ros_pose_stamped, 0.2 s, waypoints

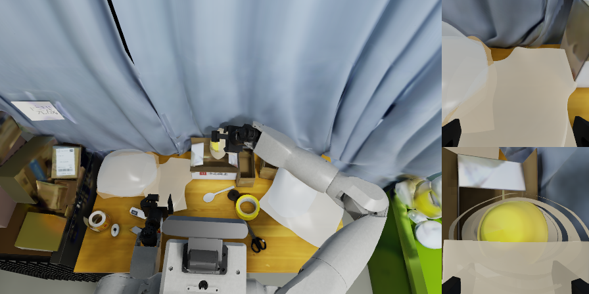R 638 -28 315, 31 45 -84, 93 3 36, 61. L 438 252 142, 93 1 -37, 2 -100 1, 89. Camera -12 -34 1398, 50 2 -87, 6 -100 1
right_pose: {position: {x: 0.6380, y: -0.0277, z: 0.3147}, orientation: {x: -0.635, y: -0.717, z: -0.285, w: 0.037}}
right_gripper: {position: 0.0612}
left_pose: {position: {x: 0.4381, y: 0.2521, z: 0.1417}, orientation: {x: -0.828, y: -0.010, z: -0.560, w: 0.001}}
left_gripper: {position: 0.0891}

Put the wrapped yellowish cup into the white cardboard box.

right_pose: {position: {x: 0.6481, y: -0.0221, z: 0.2676}, orientation: {x: -0.633, y: -0.725, z: -0.270, w: -0.003}}
right_gripper: {position: 0.0208}
left_pose: {position: {x: 0.4381, y: 0.2521, z: 0.1416}, orientation: {x: -0.828, y: -0.010, z: -0.560, w: 0.001}}
